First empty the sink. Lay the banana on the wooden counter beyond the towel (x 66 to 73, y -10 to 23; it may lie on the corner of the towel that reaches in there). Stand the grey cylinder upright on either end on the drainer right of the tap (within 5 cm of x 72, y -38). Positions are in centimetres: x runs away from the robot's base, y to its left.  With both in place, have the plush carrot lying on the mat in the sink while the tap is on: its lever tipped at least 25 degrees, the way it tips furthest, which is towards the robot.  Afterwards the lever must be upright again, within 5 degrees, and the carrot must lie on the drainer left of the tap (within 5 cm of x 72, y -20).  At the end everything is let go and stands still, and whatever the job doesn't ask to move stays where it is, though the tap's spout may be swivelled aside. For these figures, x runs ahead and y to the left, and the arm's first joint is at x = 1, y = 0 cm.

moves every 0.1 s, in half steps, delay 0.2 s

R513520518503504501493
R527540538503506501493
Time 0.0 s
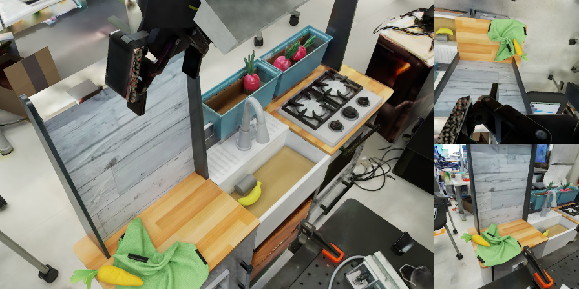C549 R484576336480598503439490421085e591512259

R540558556505508502494
R537550551505508502500
R539554555507506501493
R542554555509506500493
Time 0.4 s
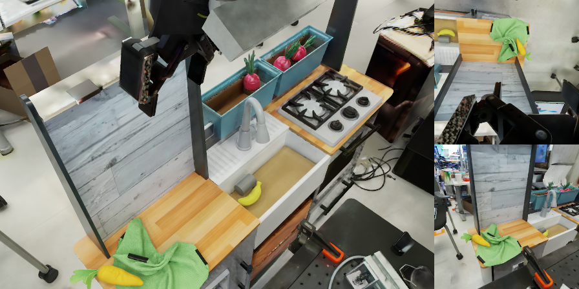C549 R486580340479598504437489423078e591512260

R545560563510506502493
R540550552507504501500
R541552554507504501493
R543554557509504500493
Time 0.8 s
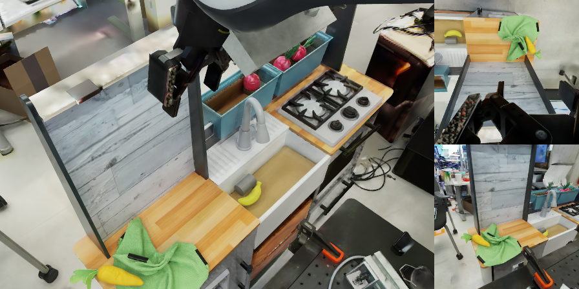C549 R491588348479598507433491426071e591512260

R546560564510506502494
R540548552509504500500
R541552554509504500493
R542552555509504500493
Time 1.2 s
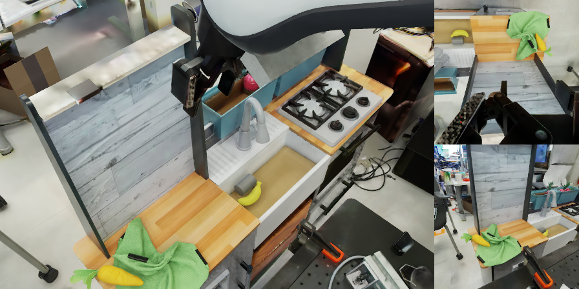C549 R496596355479597510430492429064e590511262

R545560563509504500493
R540548552507502501500
R541552554507504501493
R543552557509504500493
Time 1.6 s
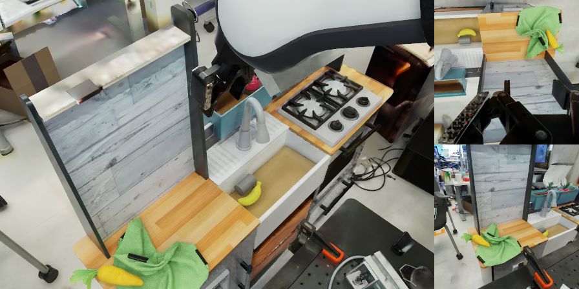C549 R501602361478597512428493431057e589511263

R545560563509506500494
R539548550506504499500
R541552554506504499493
R540554556509504500493
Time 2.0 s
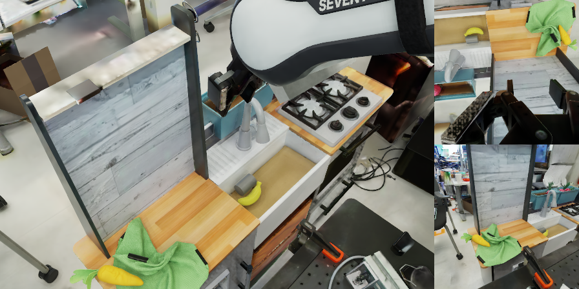C549 R507611370478596516425494435050e586511267

R545560563509506500493
R539548550507504501500
R540552552507504501493
R540552556507504501493
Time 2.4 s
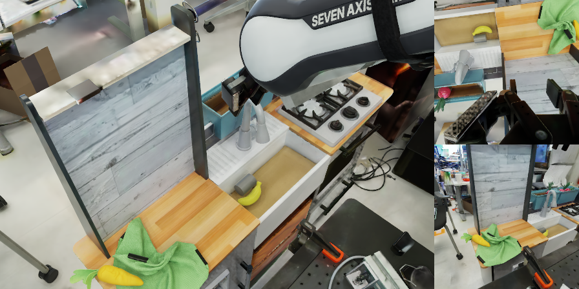C549 R512619377479596519422495438042e583511272

R543558562508506503494
R535548550505504502500
R536552552505504502493
R537554555506506504493
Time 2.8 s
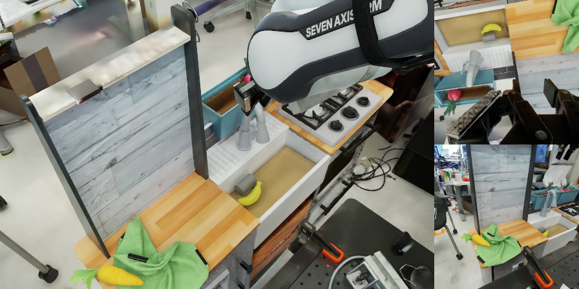C549 R518626385480595523420497440035e580512278

R542558564508506503493
R535546554507504501500
R536550558507504501493
R536550562507506501493
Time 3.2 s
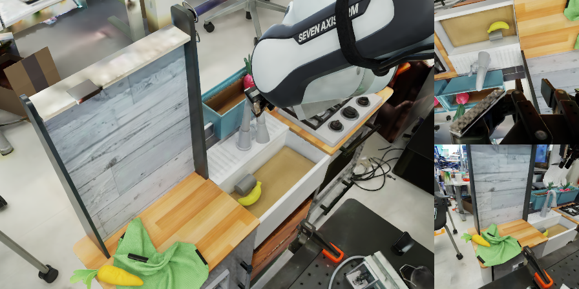C549 R523634391479595525417497444028e576513284

R541556572507506501494
R535544561506504499500
R535548565506506499493
R534552568507506501493
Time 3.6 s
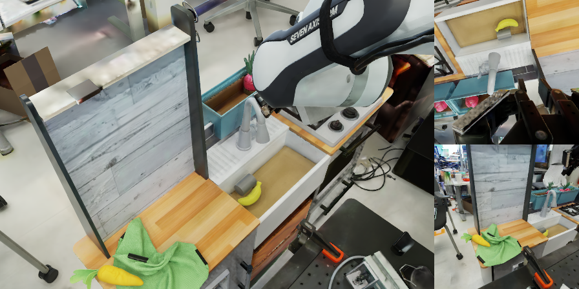C549 R528642398480594528415498447021e571516291

R539558572508506503493
R531548561507504501500
R532552562507504501493
R531552565507506501493
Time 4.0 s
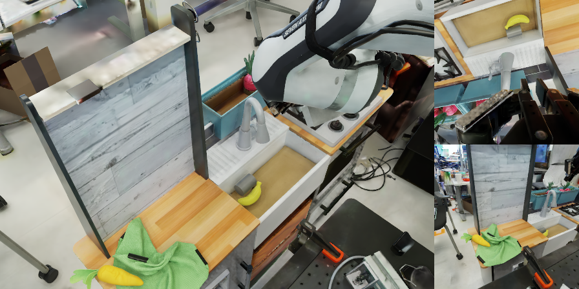C549 R533648404480593531413498450014e568519298

R534558572508506503495
R529546561507504501500
R527554562507506501493
R524560564507506501493
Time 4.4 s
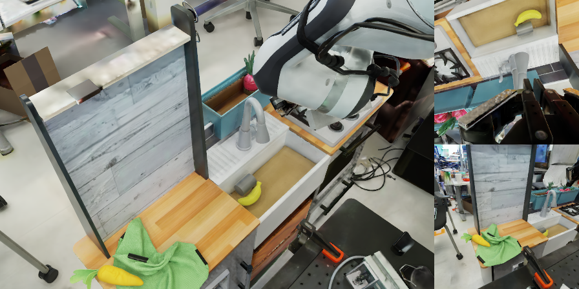C549 R539657413481592533411499454007e566525308

R523568567508506503493
R518556556507504501500
R507566552506502499500
R494572549
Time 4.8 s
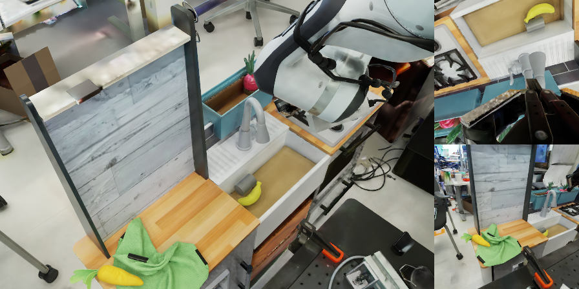C549 R543665419482592536410499457000e566531316

R482582551
R484566541
R480570538
R474574534
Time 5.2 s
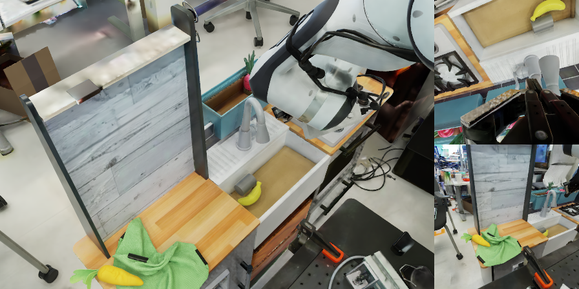C549 R542676424483591537409500458000e565539325

R471574532
R456566514
R444556498
R429534485
